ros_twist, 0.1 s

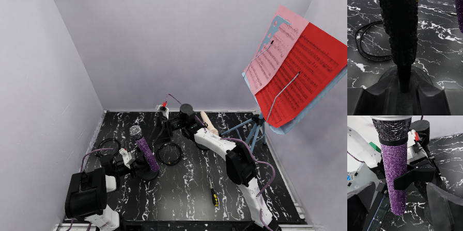R 328 164 262, -42 91 0, 77 36 -54, 73. L 290 213 90, 42 -90 -6, -90 -42 5, 17. Camera -108 71 885, 69 0 -73, 0 -100 0

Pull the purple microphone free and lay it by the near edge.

right_twist: {linear: {x: -0.070, y: 0.102, z: 0.001}, angular: {x: -0.07, y: 0.08, z: 0.14}}
right_gripper: {position: 0.073}
left_twist: {linear: {x: -0.015, y: -0.001, z: -0.025}, angular: {x: -0.06, y: 0.11, z: 0.02}}
left_gripper: {position: 0.000}
